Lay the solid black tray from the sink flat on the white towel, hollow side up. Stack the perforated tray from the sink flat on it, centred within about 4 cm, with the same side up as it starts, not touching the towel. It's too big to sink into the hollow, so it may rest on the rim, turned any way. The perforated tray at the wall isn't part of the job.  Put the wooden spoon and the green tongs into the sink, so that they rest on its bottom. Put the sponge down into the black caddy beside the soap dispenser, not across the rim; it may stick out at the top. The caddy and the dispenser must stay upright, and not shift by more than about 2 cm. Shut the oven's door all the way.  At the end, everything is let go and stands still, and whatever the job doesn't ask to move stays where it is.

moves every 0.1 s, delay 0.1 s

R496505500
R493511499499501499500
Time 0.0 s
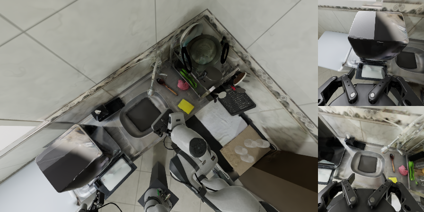C581 R502701261464587534566498575090e601657147 L412694160460586532565503576090e537657073

R482526499499501498490
R471538499498502497490
R458553498497504496480
R451563496496504495490
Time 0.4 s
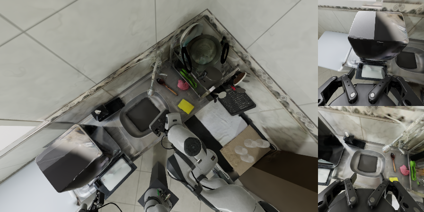C581 R498707260466588533566497575080e599653149 L412694160460586532565503576090e537657073

R447568496495505495480
R446570497495505495490
R445570497494505495479
R445570497494505495490
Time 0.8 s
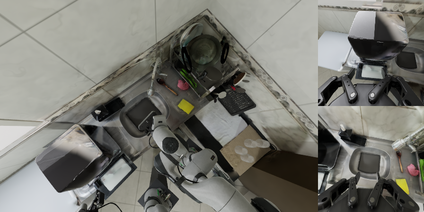C581 R485727259473591532569495572060e587641159 L412694160460586532565503576090e537657073

R445570498493505495479
R445568500492505495488
R446568503492505495479
R446569506492505494489
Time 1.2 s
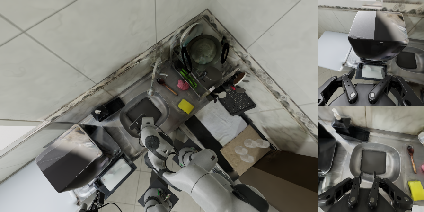C581 R472748256479594528571495570039e566631175 L412694160460586532565503576090e537657073

R447572506490504494491
R447574506489504494500
R449576506486504495500
R450577507484504495500
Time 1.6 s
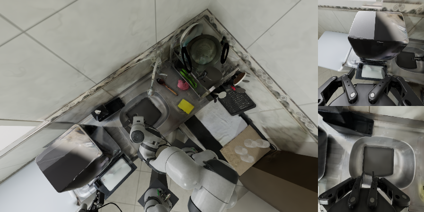C581 R460769255488597520573495568028e544630197 L412694160460586532565503576090e537657073

R455573507484504496500
R460568507485504495500
R470557508488503495500
R477546507491502496500
